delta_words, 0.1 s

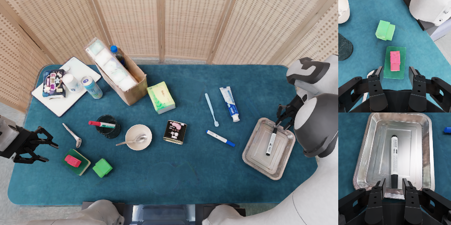R 533 790 245, -24 85 -47, -89 0 45, 30. L -442 701 105, 40 89 -23, -48 -1 -88, 46. Camera 855, 1 93 36, 100 -2 0

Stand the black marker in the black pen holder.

R left 7 down 30 near 14 tipaway 1 ccw 1 open 1 L right 0 close 1
